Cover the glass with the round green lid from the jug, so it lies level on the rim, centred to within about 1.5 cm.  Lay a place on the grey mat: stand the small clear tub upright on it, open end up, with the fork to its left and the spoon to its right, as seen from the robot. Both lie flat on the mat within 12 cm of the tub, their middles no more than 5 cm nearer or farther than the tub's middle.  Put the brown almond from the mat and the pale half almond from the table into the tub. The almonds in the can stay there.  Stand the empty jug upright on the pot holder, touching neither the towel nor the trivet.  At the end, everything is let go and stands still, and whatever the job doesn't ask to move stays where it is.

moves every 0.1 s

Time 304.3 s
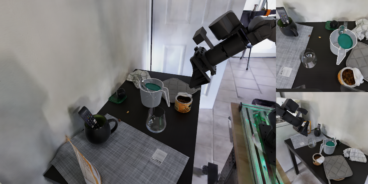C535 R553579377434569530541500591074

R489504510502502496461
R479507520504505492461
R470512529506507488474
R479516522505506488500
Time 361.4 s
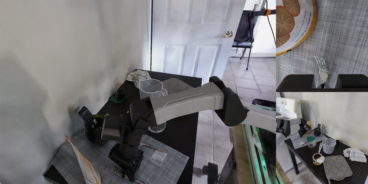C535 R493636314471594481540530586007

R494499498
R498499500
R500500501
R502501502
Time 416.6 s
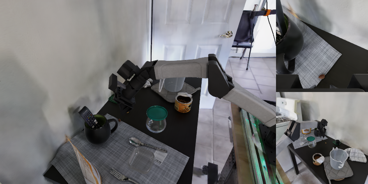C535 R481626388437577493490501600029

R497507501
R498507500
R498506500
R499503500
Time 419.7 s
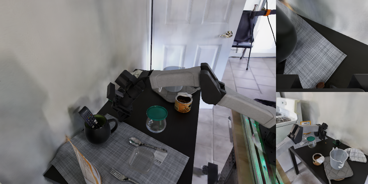C535 R477637389437577493490501599029

R495497498
R496497497
R496497497
R497498498
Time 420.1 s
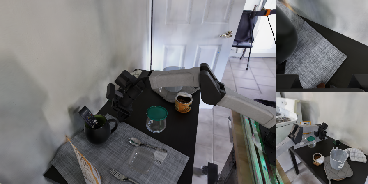C535 R477637388437577492489501599029

R498497499
hold
hold
hold
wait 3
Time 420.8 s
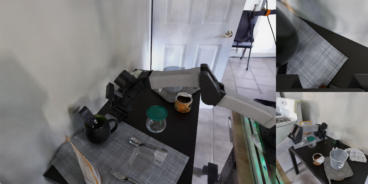C535 R476637388436577493489501599029

R501500501500501500495
R501500501500501500495
R500499501500501500490
R499497501500500501490
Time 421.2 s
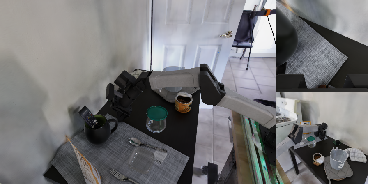C535 R476637388437577493490501600018

R500498501500500501495
R500498501500500501493
R500498500500500500495
R500498499500500500495
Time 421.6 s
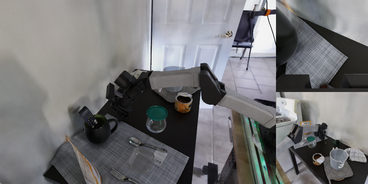C535 R476637388436577493490501600014

R500498500500500500505
R500498501
R500498500
R500498500
R500498500
R500498500
R500498500
R500498500
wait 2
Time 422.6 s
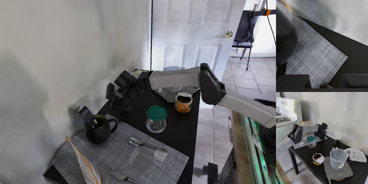C535 R476637388436577493490501600014

R499498500
R499498500
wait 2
R504488501
R508476501
R517462499500500499500
R523449497500501499500
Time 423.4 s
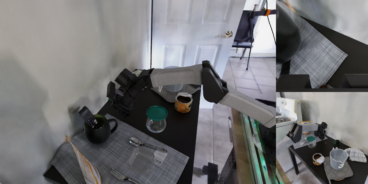C535 R479633387438578492490502600014

R532443489500503497500
R538444481501506495500
R534461469500507493500
R525479461499507492500
